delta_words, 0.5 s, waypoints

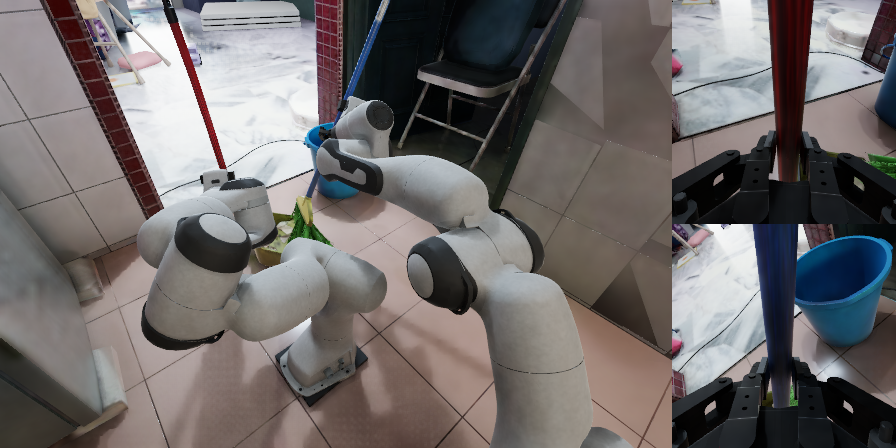R -15 491 966, -35 57 74, 91 40 11, 20. L -346 635 890, -15 46 87, 98 -3 19, 22. Camera 917, 0 65 76, 100 0 0

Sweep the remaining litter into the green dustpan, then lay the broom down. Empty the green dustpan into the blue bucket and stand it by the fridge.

R right 62 up 16 near 7 tipaway 1 ccw 1 tipright 1 close 20 L tipaway 0 close 22
